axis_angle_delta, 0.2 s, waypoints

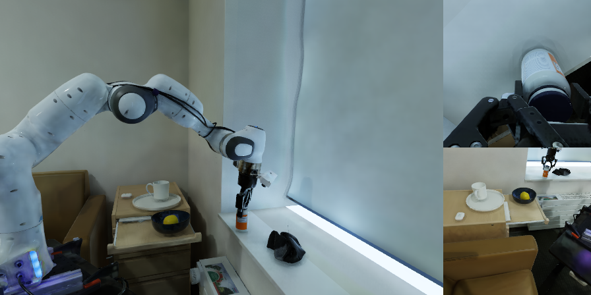R 650 -291 145, -4 15 -99, -97 -24 0, 52. Camera -217 -859 547, 78 61 -13, 61 -79 -1

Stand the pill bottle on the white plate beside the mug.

position: 0.4 -0.1 -0.3; rotation: -0.58 -0.48 -0.65 0.8; gripper: 1.2
